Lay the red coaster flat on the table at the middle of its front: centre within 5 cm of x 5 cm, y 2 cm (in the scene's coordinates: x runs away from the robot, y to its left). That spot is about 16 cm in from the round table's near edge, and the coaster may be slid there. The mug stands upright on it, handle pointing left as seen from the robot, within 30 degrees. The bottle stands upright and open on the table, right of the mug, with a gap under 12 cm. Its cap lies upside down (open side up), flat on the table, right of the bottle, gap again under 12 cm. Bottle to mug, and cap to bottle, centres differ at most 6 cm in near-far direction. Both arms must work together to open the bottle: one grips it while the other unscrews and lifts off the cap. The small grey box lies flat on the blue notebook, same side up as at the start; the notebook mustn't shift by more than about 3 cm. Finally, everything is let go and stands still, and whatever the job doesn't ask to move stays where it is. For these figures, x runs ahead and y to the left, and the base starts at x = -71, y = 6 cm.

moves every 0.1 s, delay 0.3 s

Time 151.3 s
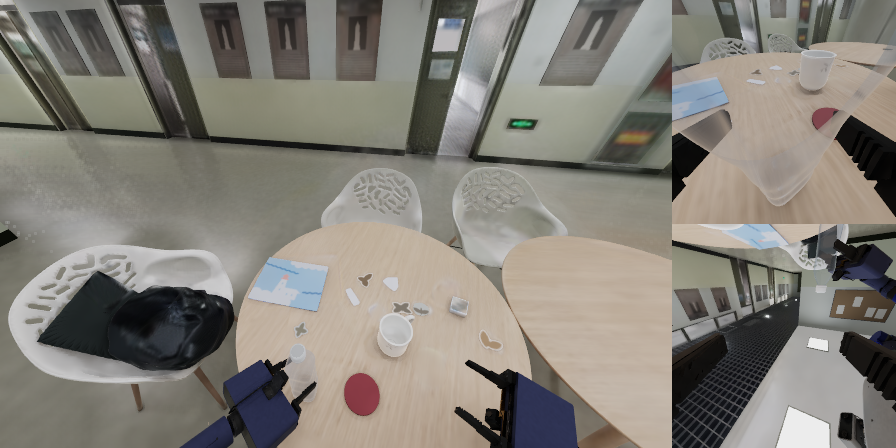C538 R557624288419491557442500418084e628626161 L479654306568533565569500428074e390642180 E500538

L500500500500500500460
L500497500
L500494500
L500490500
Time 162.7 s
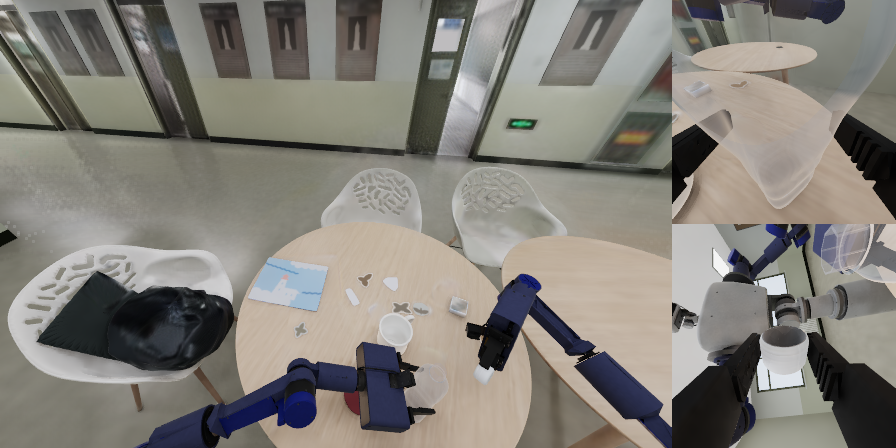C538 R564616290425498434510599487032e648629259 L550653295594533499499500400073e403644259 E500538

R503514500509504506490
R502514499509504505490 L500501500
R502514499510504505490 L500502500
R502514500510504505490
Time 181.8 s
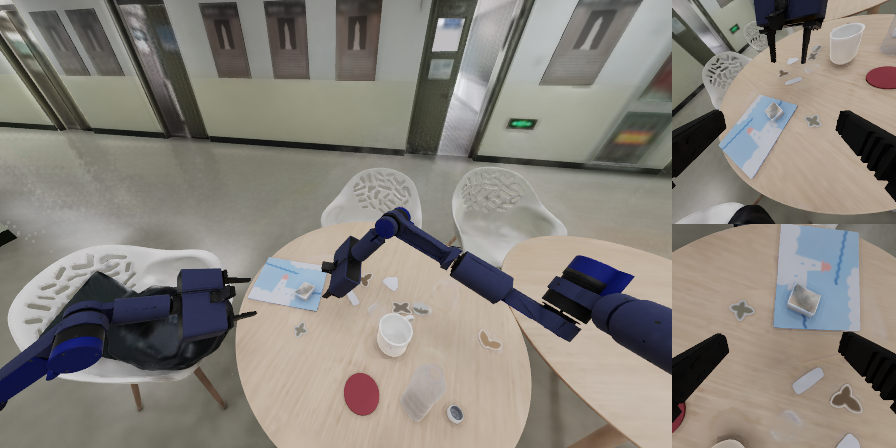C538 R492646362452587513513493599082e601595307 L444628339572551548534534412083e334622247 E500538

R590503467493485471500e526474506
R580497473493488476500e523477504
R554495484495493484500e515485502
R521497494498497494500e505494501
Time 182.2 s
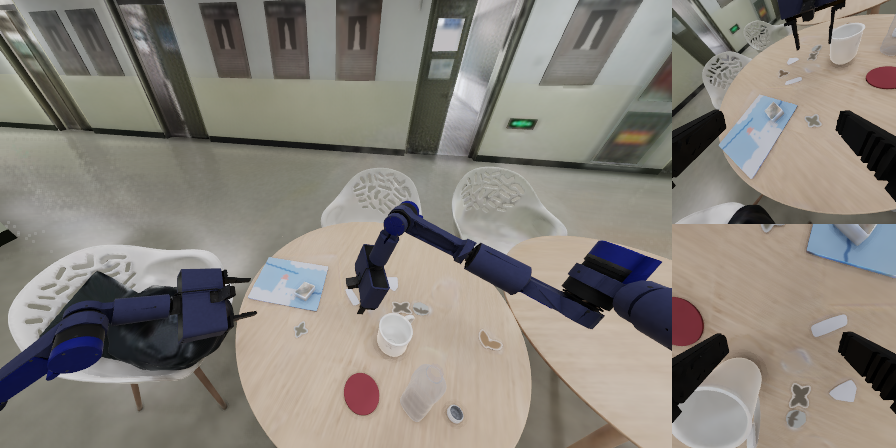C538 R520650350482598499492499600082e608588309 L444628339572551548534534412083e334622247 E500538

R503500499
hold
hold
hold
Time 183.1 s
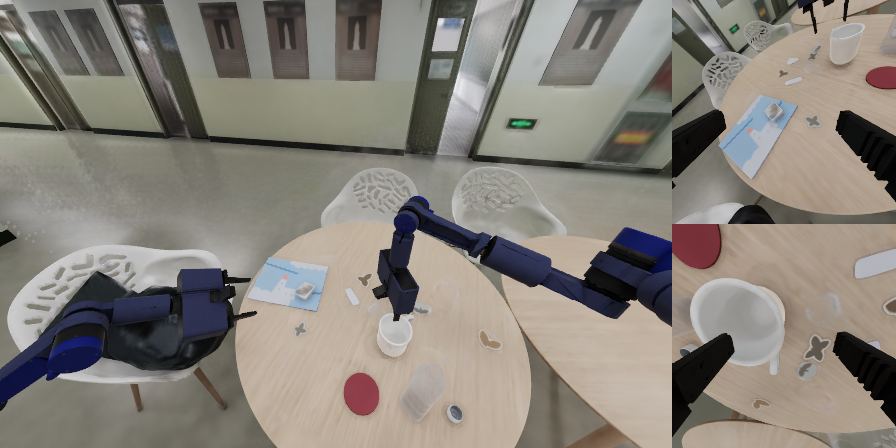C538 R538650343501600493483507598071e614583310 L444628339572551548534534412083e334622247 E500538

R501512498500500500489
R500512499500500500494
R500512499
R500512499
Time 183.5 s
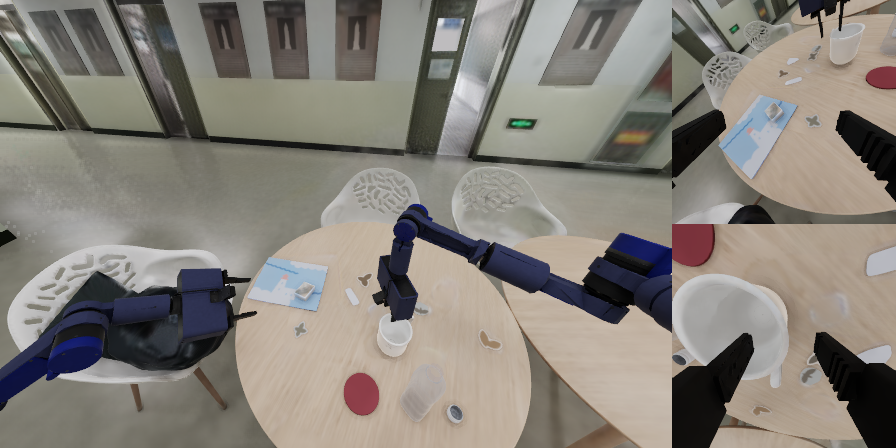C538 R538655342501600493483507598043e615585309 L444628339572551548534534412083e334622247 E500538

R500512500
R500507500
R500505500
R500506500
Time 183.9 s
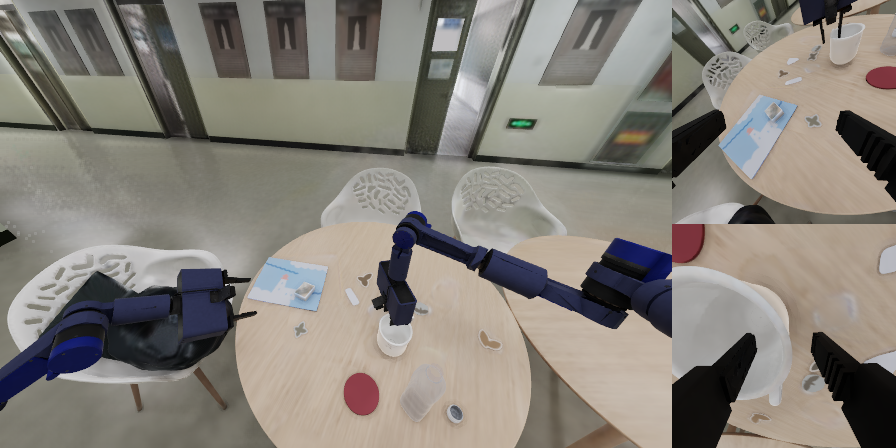C538 R538660342501600493483507598040e615587308 L444628339572551548534534412083e334622247 E500538

R500505500500500499460
R500502499500500499460
R500500500500500500474
R500500500499500500490
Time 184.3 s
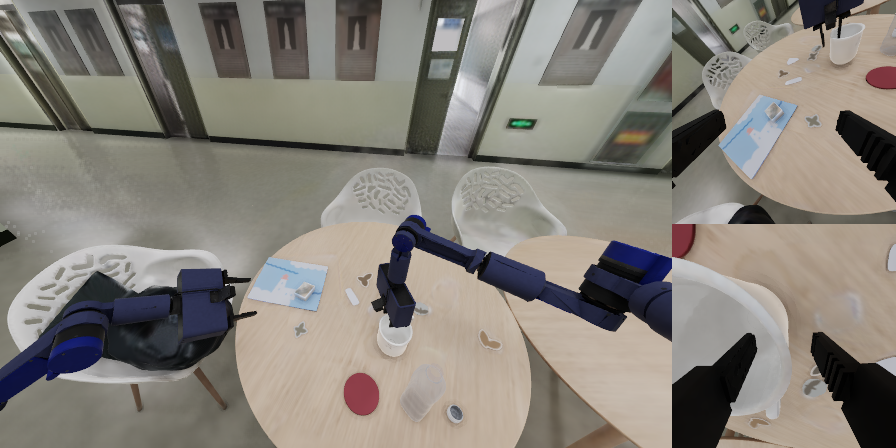C538 R538662342501600493483507598033e615589308 L444628339572551548534534412083e334622247 E500538

hold
hold
hold
R500497500
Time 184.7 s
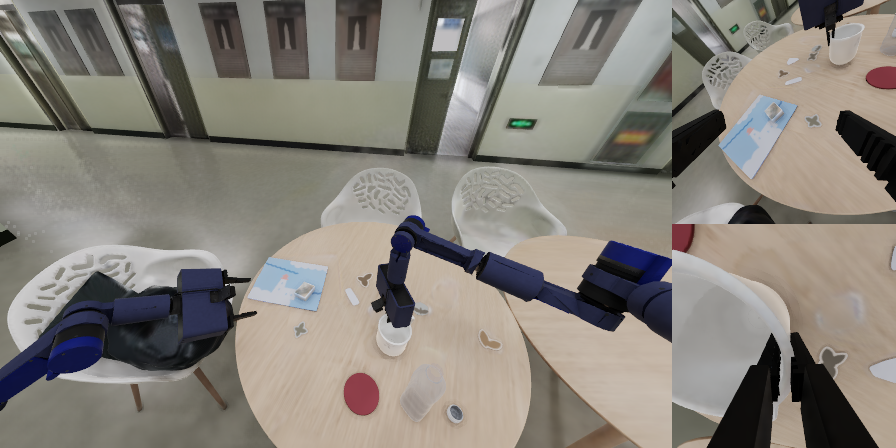C538 R538662342502600493483508598005e614588308 L444628339572551548534534412083e334622247 E500538

R500494500
R500491500
R500487500
R500485500
R500486500
R500486500
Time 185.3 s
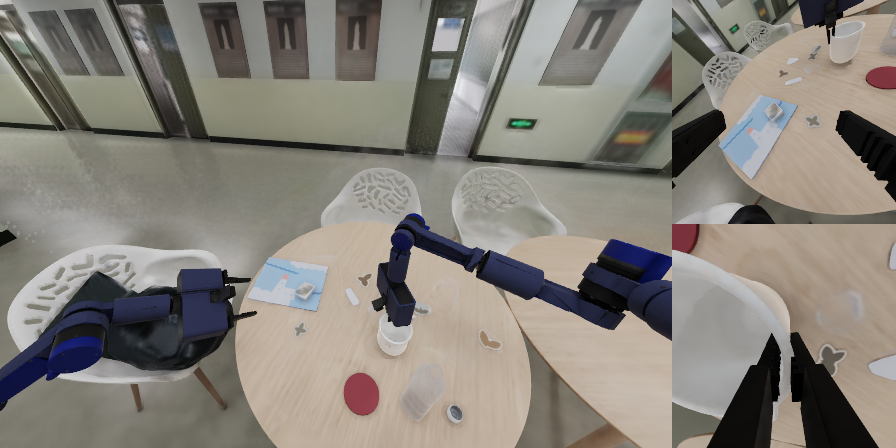C538 R538660342502600492483508598005e614587308 L444628339572551548534534412083e334622247 E500538

R500492500
R500498500
hold
hold
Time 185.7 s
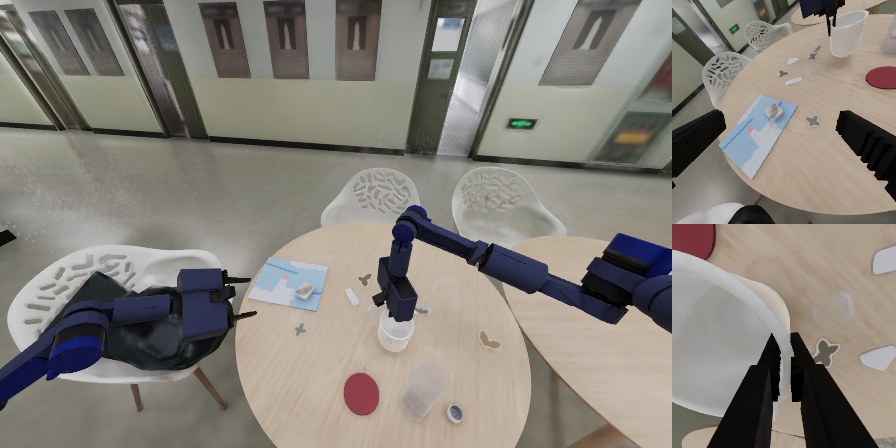C538 R538655342502600492483508598005e615585309 L444628339572551548534534412083e334622247 E500538

R499500499500498501496e501500500
R497500497500495501496e499501500
R493501493501490500496e496501501
R490501490501485500496e494501501
R487501486500480500496e492502501
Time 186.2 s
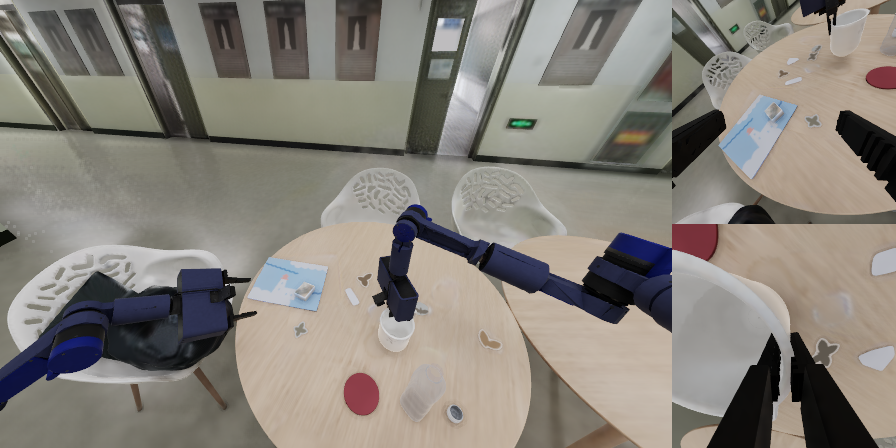C538 R538654341502600492481508598005e615585309 L444628339572551548534534412083e334622247 E500538

R485501483500476501496e490502501
R483501481500474501496e490502501
R482501478501471500496e488502501
R481501476501468500496e487502501
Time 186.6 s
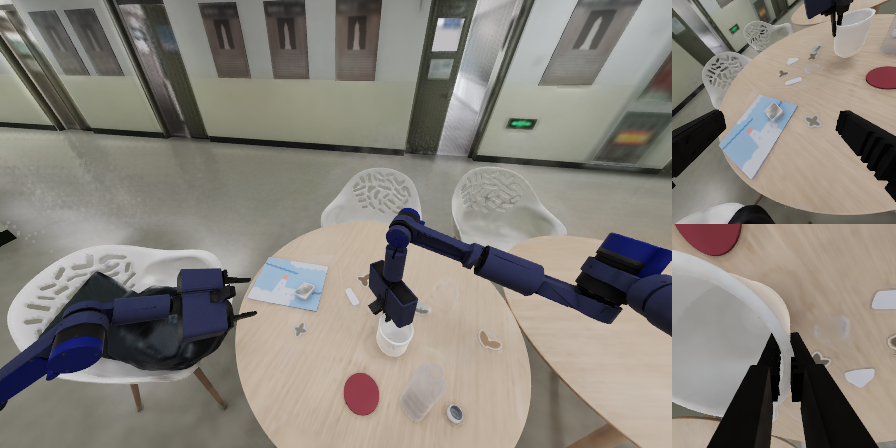C538 R534655337503600494457507590005e612585310 L444628339572551548534534412083e334622247 E500538

R481501475500466501496e487502501
R480501473500464501496e486502501
R481501472500464500496e485502500
R482500471500464500496e484502500
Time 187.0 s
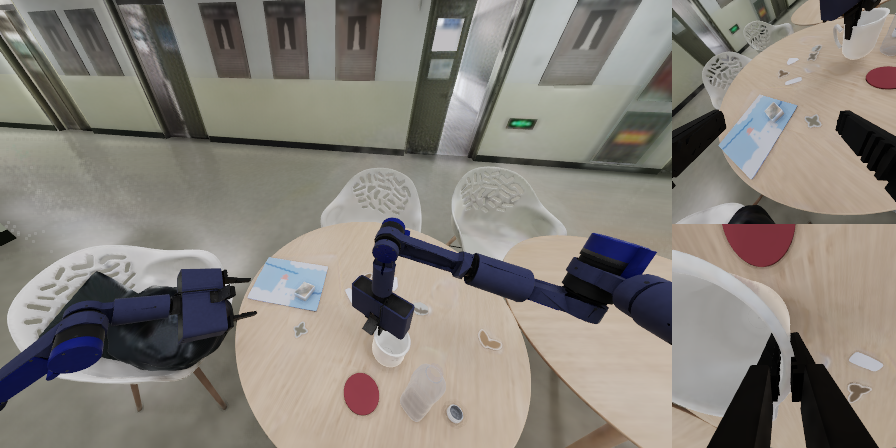C538 R526655328505600496421507562005e607586310 L444628339572551548534534412083e334622247 E500538

R484500472500464500496e486502500
R485500472500464500496e485502500
R485500472500466500496e486501500
R487499473501468500496e486501499
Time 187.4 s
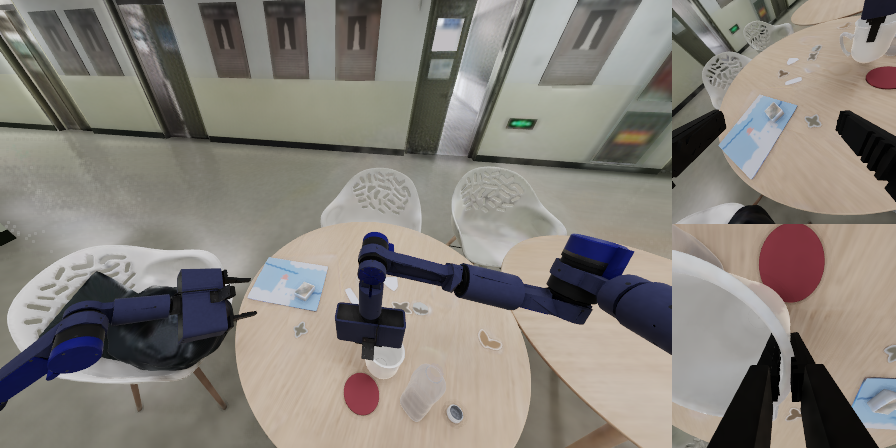C538 R519655316506600499401506511005e600587310 L444628339572551548534534412083e334622247 E500538

R489499475501470500496e487502499
R490500478500472499496e488501499
R491500480500475499496e489501499
R493499482500479500496e491501499
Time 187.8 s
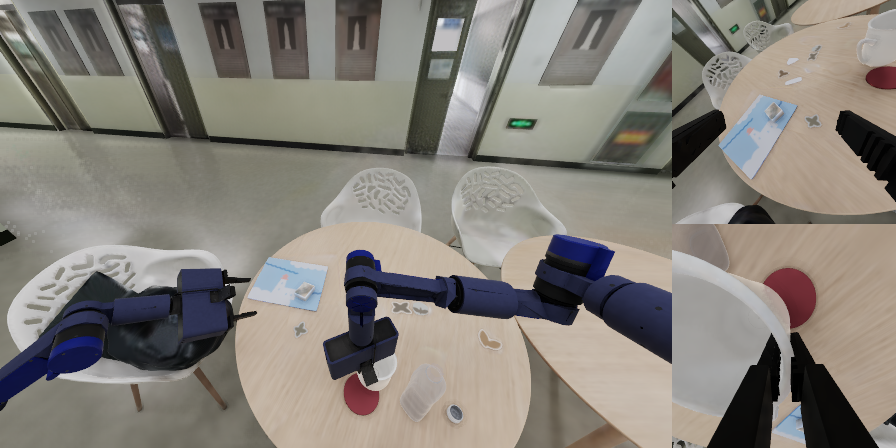C538 R513655305506600503408507462005e595587310 L444628339572551548534534412083e334622247 E500538

R495500486500483500496e494501499
R497500490500488500496e495500500
R498500494500493500496e497500500
R499500497e498500500
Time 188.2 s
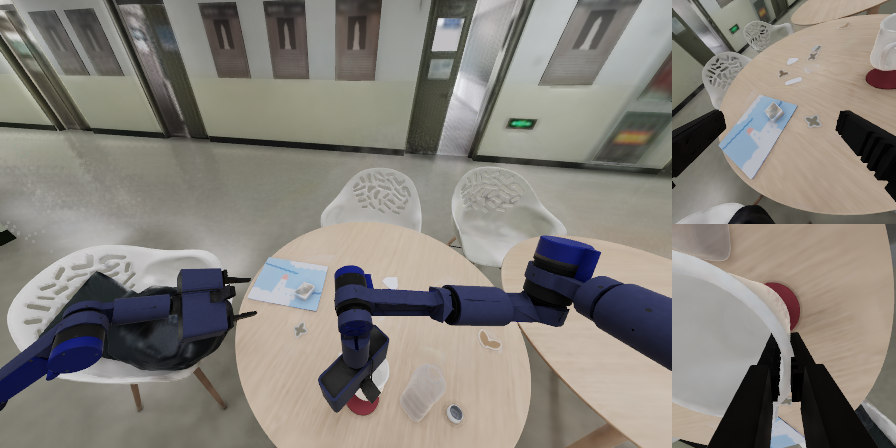C538 R510654297506600505427507433005e591587310 L444628339572551548534534412083e334622247 E500538

hold
hold
hold
hold
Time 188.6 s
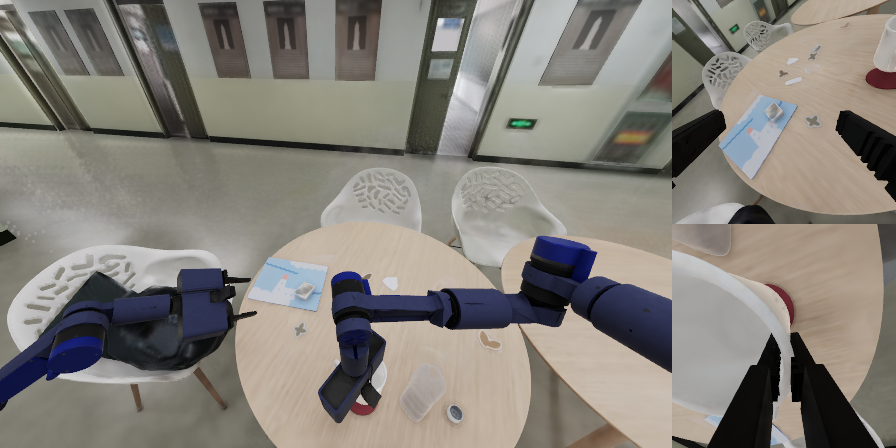C538 R509654295506600505433508426005e590588309 L444628339572551548534534412083e334622247 E500538

R500506500
R500512500
R501515500
R501509500
R500506500
R500507501
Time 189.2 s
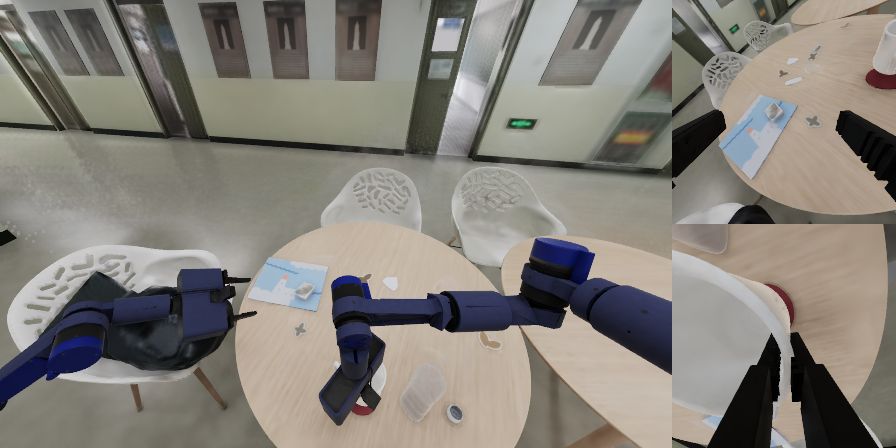C538 R509657295505600506433508426005e590588309 L444628339572551548534534412083e334622247 E500538

R501507500
R501505500
R500502500500500500534
R500501500500500500534
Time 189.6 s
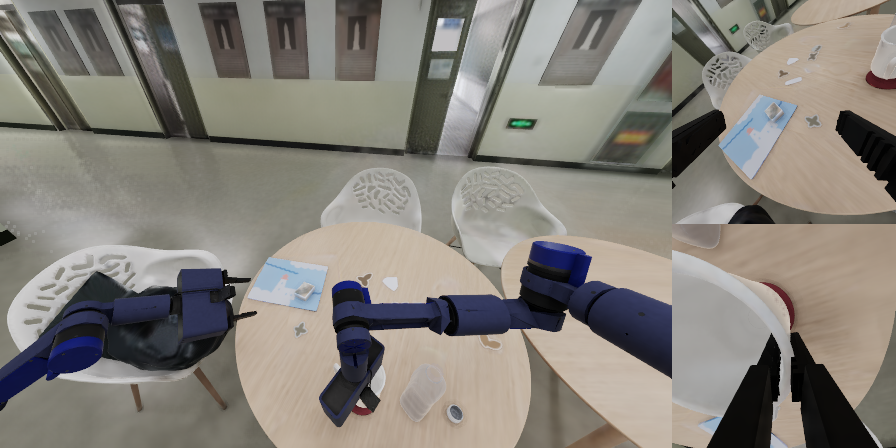C538 R509660295505600505433508426005e590590309 L444628339572551548534534412083e334622247 E500538

R500501500500500500524
R500500500500500500507
hold
hold
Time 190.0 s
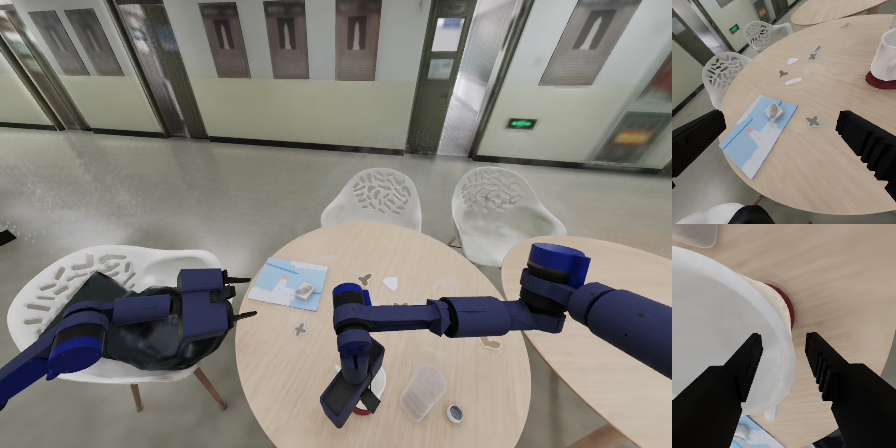C538 R509661295505600505433508426035e590591308 L444628339572551548534534412083e334622247 E500538

hold
R500495500
R500489500
R500486500
R500486500
R500486500500500500540
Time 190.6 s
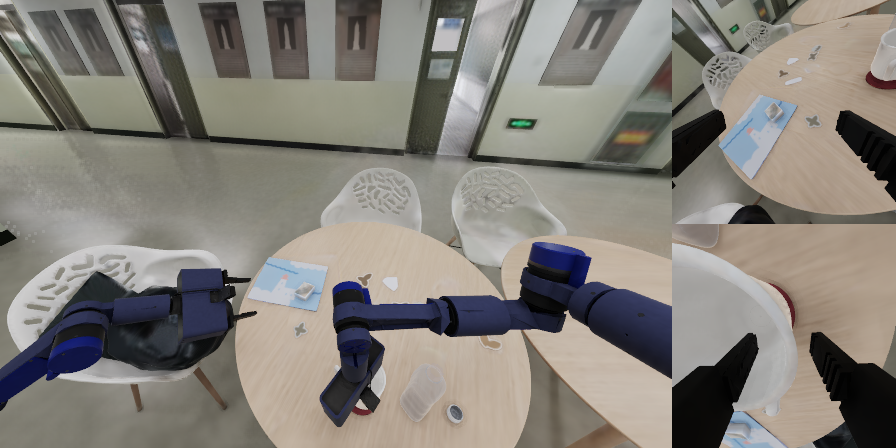C538 R509660295505600505433508426038e590590309 L444628339572551548534534412083e334622247 E500538

R500486500500500500540
R500485500500500500531
R500486500500500500514
R500492500
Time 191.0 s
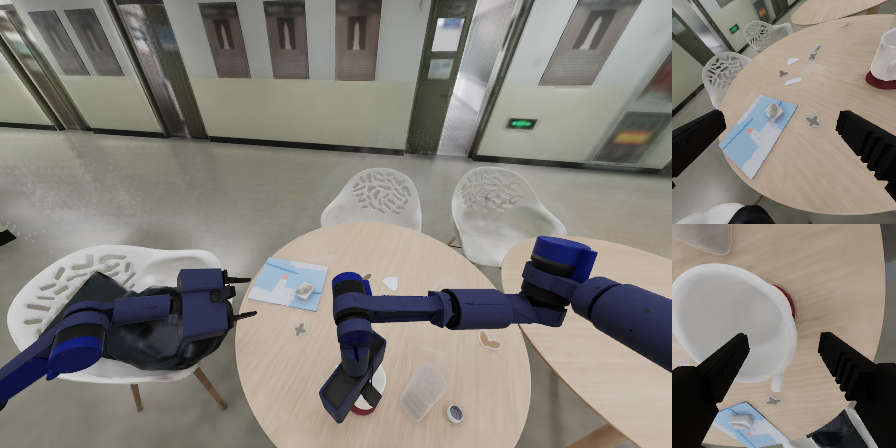C538 R509654295506600505433508426060e590587310 L444628339572551548534534412083e334622247 E500538

hold
hold
hold
R505494501499500500500e505498501
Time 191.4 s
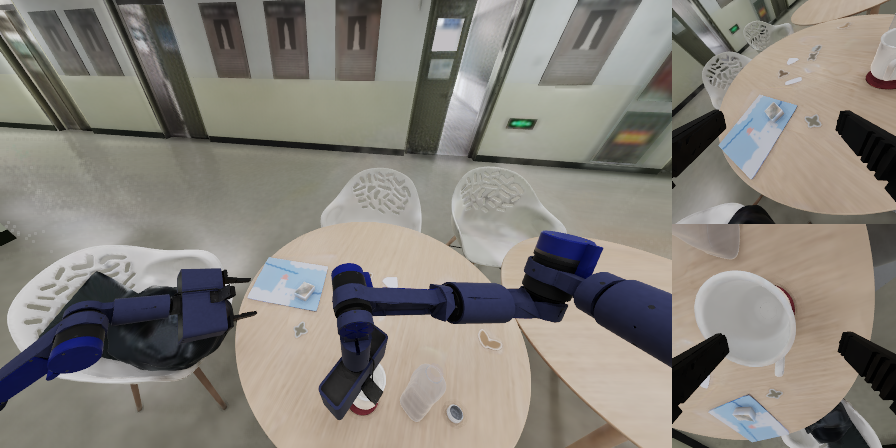C538 R509650295505600505433508426082e590585310 L444628339572551548534534412083e334622247 E500538

R519478502497501501500e520490504
R538457503496503501500e539480507
R556439503496503501500e554471506
R568429500497501502500e565465502
R575428496e569461495
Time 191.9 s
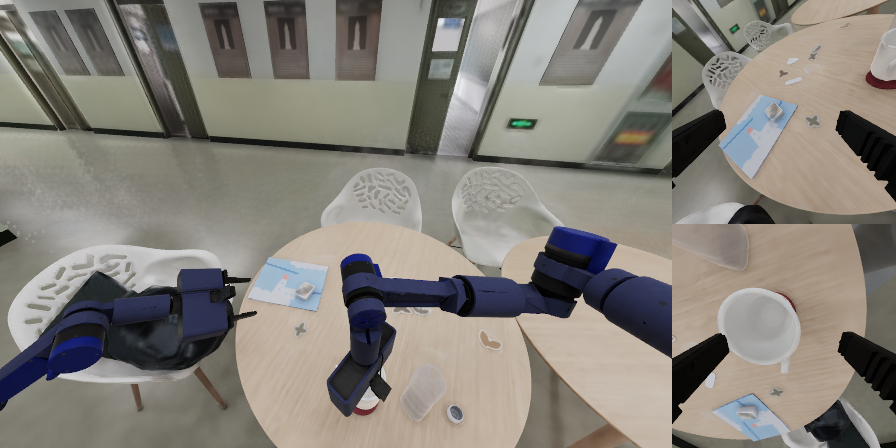C538 R515642295505600502433505426082e596582311 L444628339572551548534534412083e334622247 E500538

R576434491503499500500e565461489
R571446488505499498500e557465485
R558461488505499498500e545473485
R535478493504499499500e527484489
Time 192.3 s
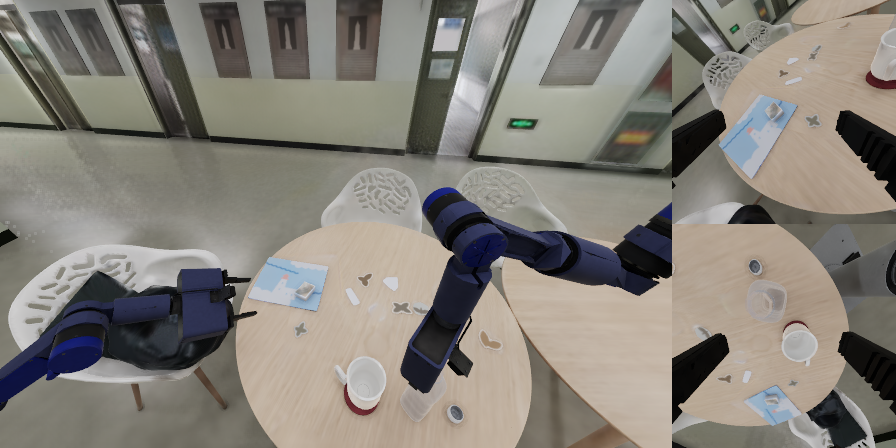C538 R543613293503600499432501427082e621568311 L445628339572551548534534412083e334622247 E500538

R513492498e510494496
R502499500
hold
hold
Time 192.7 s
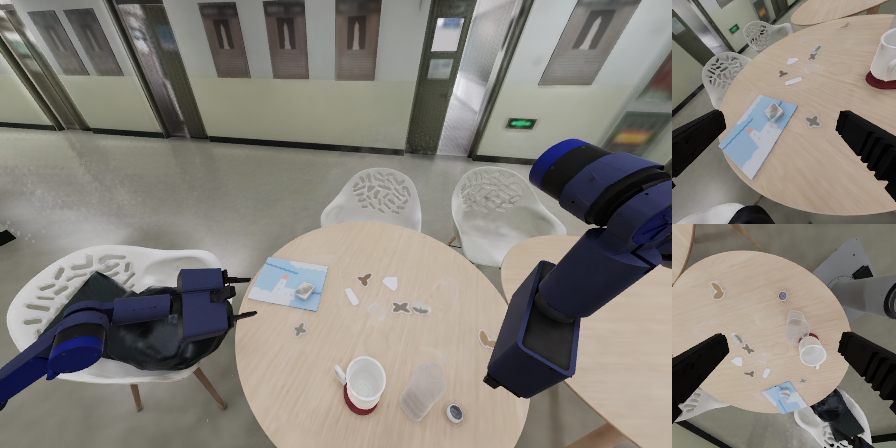C538 R563599289505600505433507426082e637558306 L445628339572551548534534412083e334622247 E500538

hold
hold
hold
hold
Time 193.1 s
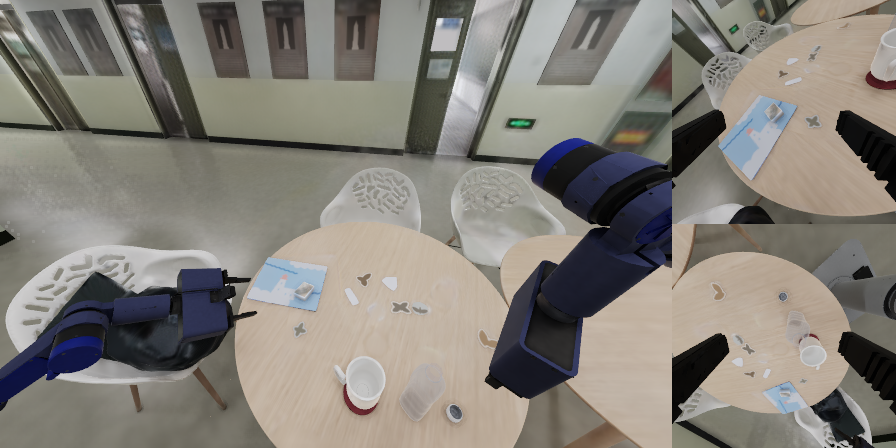C538 R564599289505600505433507426082e638558306 L444628339572551548534534412083e334622247 E500538

hold
hold
hold
hold
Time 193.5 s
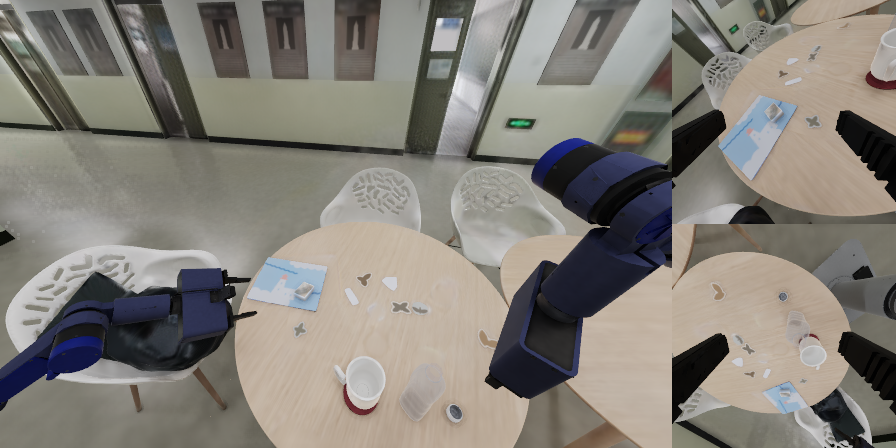C538 R564599289505600505433507426082e638558306 L444628339572551548534534412083e334622247 E500538

hold
hold
hold
hold
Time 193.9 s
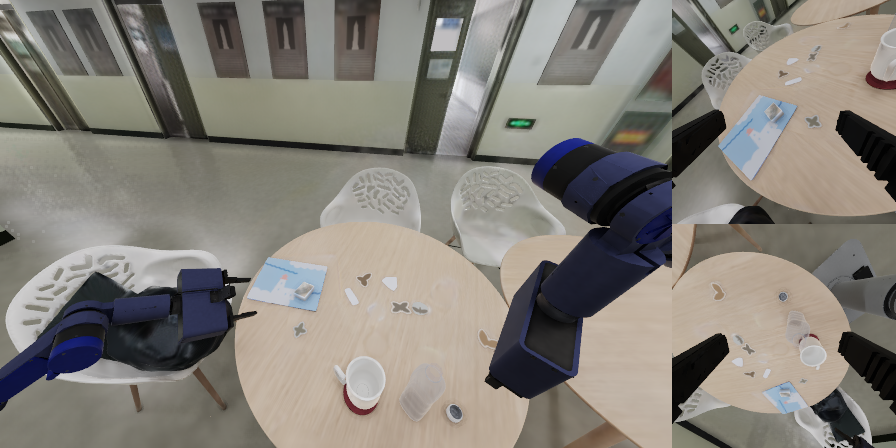C538 R564599289505600505433507426082e638558306 L444628339572551548534534412083e334622247 E500538

done
